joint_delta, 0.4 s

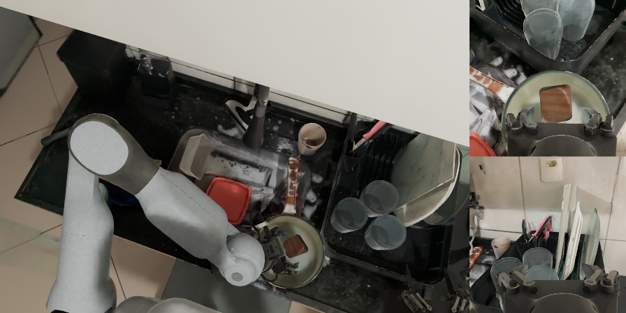R joints 32 -53 -68 128 75 -14 -28, 357 -441 255, 91 24 -34, 26 -97 0, 89. L joints 122 82 -95 -125 -148 10 -49, 316 -143 141, 37 -40 -84, -76 -64 -3, 77. Camera 127 -51 1164, 35 13 -93, 34 -94 0

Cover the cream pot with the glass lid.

R500500500500500500500501 L488433436454461548457501
